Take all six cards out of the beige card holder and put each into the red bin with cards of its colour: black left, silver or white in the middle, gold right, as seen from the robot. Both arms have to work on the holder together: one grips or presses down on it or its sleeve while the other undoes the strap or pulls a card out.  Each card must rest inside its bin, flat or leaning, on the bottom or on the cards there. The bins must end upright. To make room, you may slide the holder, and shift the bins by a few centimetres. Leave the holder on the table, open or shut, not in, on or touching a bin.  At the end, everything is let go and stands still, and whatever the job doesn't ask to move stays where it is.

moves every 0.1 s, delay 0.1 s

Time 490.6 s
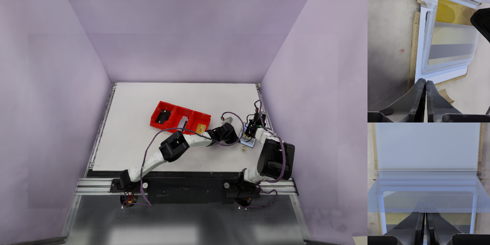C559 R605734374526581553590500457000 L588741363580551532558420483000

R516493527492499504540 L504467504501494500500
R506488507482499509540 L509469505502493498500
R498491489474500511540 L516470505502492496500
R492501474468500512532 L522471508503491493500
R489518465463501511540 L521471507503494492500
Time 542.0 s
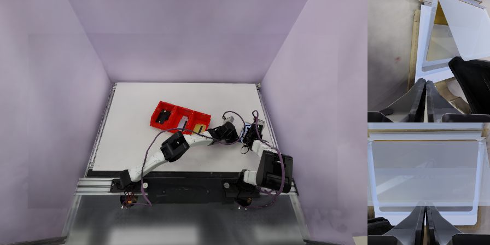C559 R601739363529576558589500455000 L590741364580551531558421481000

L497506499
L497506499
L497506499
R499497500 L498506499
R500494500501500499500 L498506499
R500491502500500500500 L497506499
R502489503499500500500 L497506499
R504486505 L497506499
R504486506498500501500 L497506499
R505489506496500502500 L497506499
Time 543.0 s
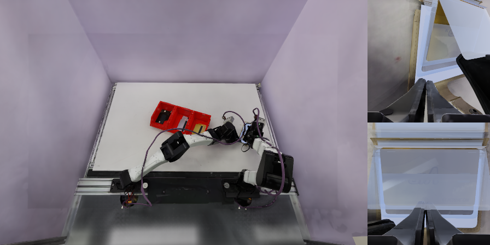C559 R601736365528576559590501456000 L590741364580551531558421481000

R506491508494500502500 L497506499
R509494515494500502500 L498506499
R512497520495500501500 L497506499
R515500526497500500500 L497506499
R517502530 L497506499
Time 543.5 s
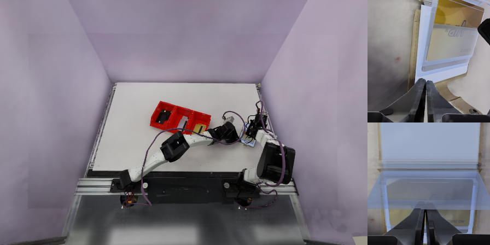C559 R605732372526579555590501456000 L590741364580551531558421481000

R519502534 L498496500
R520501537 L498486500500498501500
R511496520491500504540 L498477501
R501491501482500509540 L499468502500497500500
R493493485473500512540 L501466505501495500500
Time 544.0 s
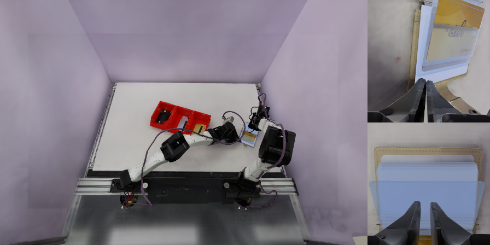C559 R611734385525582551590501455023 L590741364580552531558421482000

R488502471468500512532 L505465506501494499500
R485518463464501511540 L511466508503493497500
R483527458462501509532 L516468509503492495500
R487520464471502506514 L522469511505491492500
R490509472481501503500 L525470512505491490500
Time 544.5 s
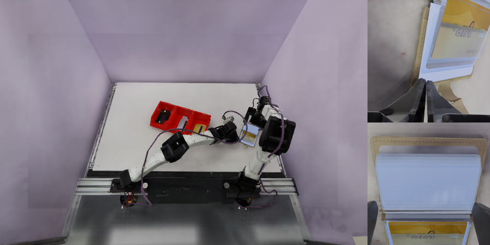C559 R611735383514596524590498456084 L589741364575558533564425486000

R493500479490501500500 L522470510505492490500
R495495487494501499500 L516471509504494491500
R497495491496501498500 L510472509504495492500
R497495492497501498500 L509472509504496492500
R497495494498501498500 L509472509504496492500
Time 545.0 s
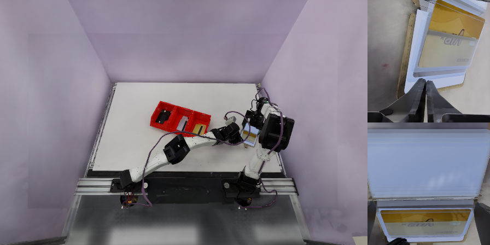C559 R609737378512598513590495457086 L593741364574556537563424488000

R499496496 L509472509504496492500
R500496498 L508472509504497492500
R501496499 L508473508504498492500
R500496500 L508474506503499492500
R500497500 L509474503503500492500
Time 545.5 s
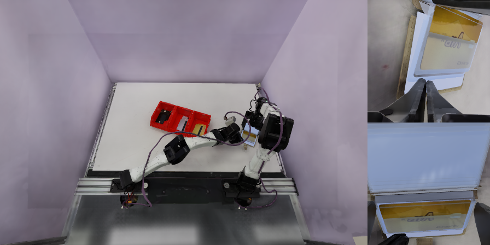C559 R608737377513599511589493456086 L593741365573555540564424489000

L509475502502501493500
L508478500501501494500
R499503499 L506481499501501495500
R499503499 L504487498500502497500
R499503499 L501493498
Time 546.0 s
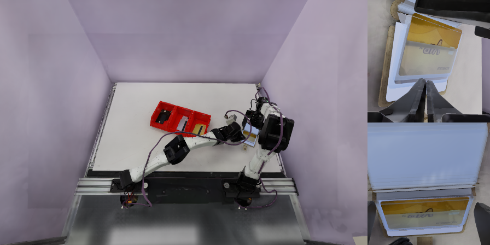C559 R609735377514598512589493456086 L595736366576550542560421487000

R499503499 L500495498
R499503499 L501495497
R499503499 L500495497
R500502499 L500495498
L500496499
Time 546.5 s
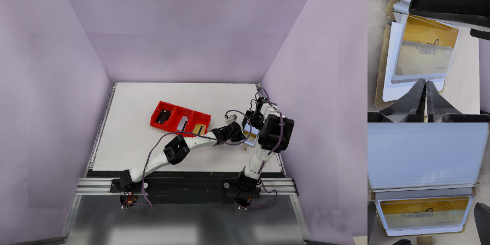C559 R608736377514598512589493456086 L596736366576550541559420487000

L500496499
L500496500
L500497500
L499498500
hold
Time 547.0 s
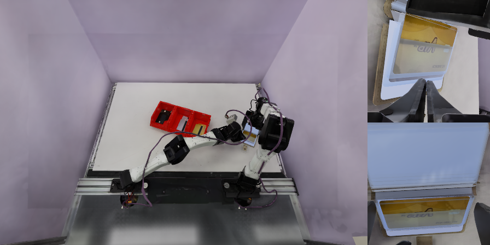C559 R608736377514598511589493456086 L596735366576550541559421487000

hold
R500502501 L499499501
R500503502499500501500 L499500503
R501503502 L499501504
R501504503 L499502504
R501504503 L499503505
R501504503 L498504507
R501503503 L498504507
R501502503 L498504507
R501501503 L499504506
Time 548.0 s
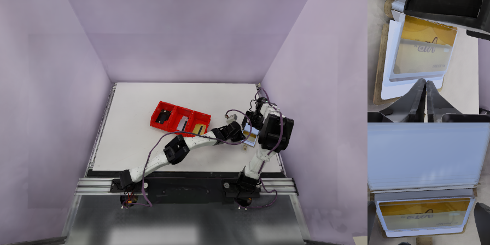C559 R608737376513599510589493456086 L595735366576550540559420487000

R501499504 L499503505
R501498503 L499504504
R501499501 L499505504
L499505503
L500505502
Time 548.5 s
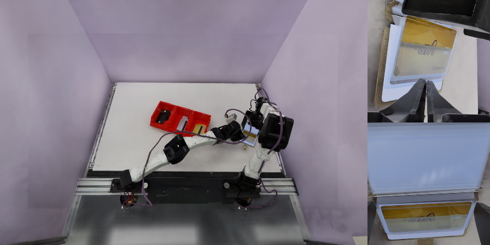C559 R608737377513599511589493456086 L595735367576550541559420487000

L500506501
L501507499
L500509499
L500509499
L499510499
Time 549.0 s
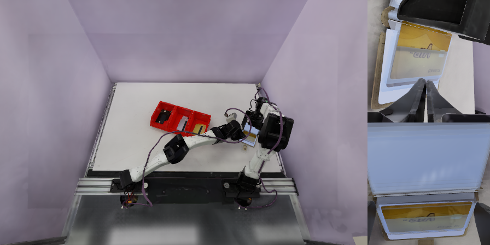C559 R608737377513599511589493456086 L595734368577549541558420487000

L499510498
L499508499
L500506499
L500505499
L500503499
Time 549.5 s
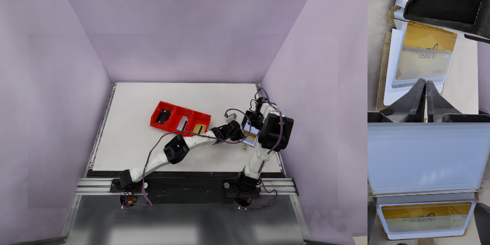C559 R608737377513599511589493456086 L595736368576550541559420487000

hold
L501496499
L501496499
L501496499
L500496500
L500497500
L500497500
L501499499
L501501500
L500504500
L500506500
L498511498
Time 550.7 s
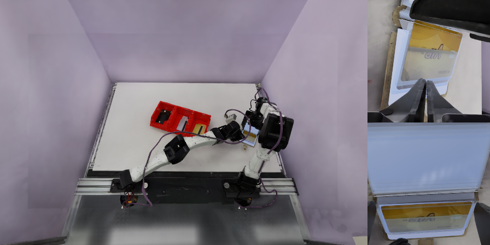C559 R608737377513599511589493456086 L595737368576550541559420487000

L496517497
L493522496
L493517497
L491519497
L489523496499498504500
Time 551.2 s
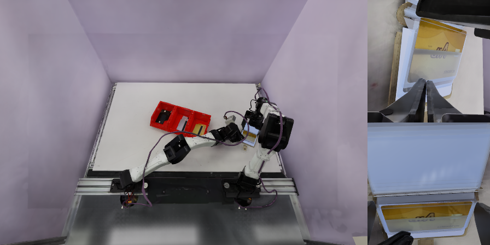C559 R608737377513599511589493456086 L596739367579546540555418485000

L487528496497498507500
L485532496497498509500
L485532496496498510500
L484535496496498511500
L483538495495498513500
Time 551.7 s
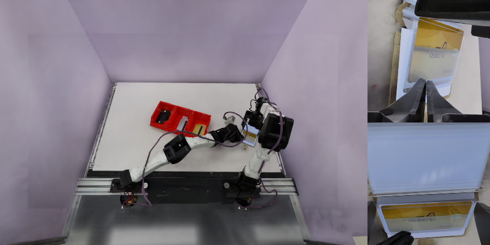C559 R608737377513599511589493456086 L596739367580543541553416484000

L482541495495498513500
L481543495494498514500
L480546494494498515500
L480549494494498516500
L479549494494498516500
L479549494494498516500
L479549494494498516500
L479549494494498516500
L479549494494498516500
L479549494494498516500
L479549494494498516500
L480548494494498515500
L480548494494498515500
R501501500 L480548494494498515500
R502502500 L480548494494498516500
R502503500 L480548494494498516500
R501504500499500500500 L479548494494498516500
R501505500 L480548494494498515500
R501505501 L480548494494498516500
R501506501498500501500 L480548494494498516500
R501507500 L480548494494498516500
R501507500 L480548494494498515500
R501506501 L480548494494498515500
R501505502 L480548494494498516500
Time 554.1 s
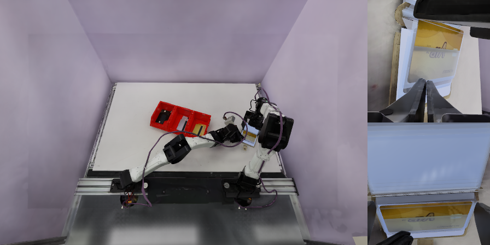C559 R608737377512599510589493456086 L596739367581542541552416484000

R501505501 L480548494494498516500
R501505501 L480548494494498516500
R501505501 L480548494494498516500
R501505501 L480548494494498516500
R501504502 L480548494494498516500
R501504502 L480548494494498516500
R501503502 L480548494494498515500
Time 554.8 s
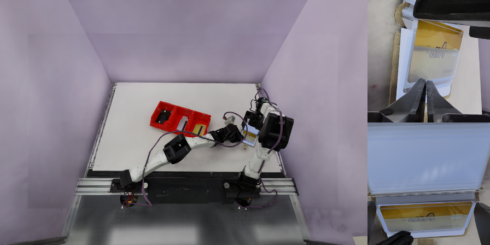C559 R608737377511599509589494456086 L596739367581542541552416484000

R501502501501500499500 L480548494494498515500
R501500501 L480548494494498516500
R501499501 L480548494494498516500
R502499501 L480548494494498516500
R503499502 L480548494494498516500
R503499502 L480548494494498516500
R503499502 L480548494494498516500
R503499502 L480548494494498516500
R503499502 L480548494494498516500
R503499502 L480548494494498516500
R503499502 L480548494494498516500
R503499502 L480548494494498516500
R503499502 L480548494494498516500
R502498502502500498500 L480548494494498515500
R502497502 L480547494494498515500
R502497502 L480548494494498516500
R502497502 L480548494494498516500
R502497502 L479548494494498516500
R502497502 L480548494494498516500
R502497502 L479548494494498516500
R502497501 L479548494494498516500
R502497501 L480548494494498516500
R502497501 L479548494494498516500
R499497500 L479548494494498516500
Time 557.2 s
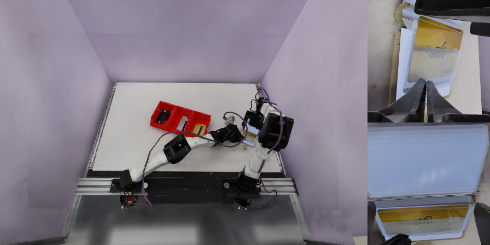C559 R610738378514598511589492456086 L596739367581542541552416484000

R496497498 L480548494494498516500
R495497497 L480548494494498516500
R495497497 L479548494494498516500
R495497497 L480548494494498516500
R495498497 L480548494494498516500
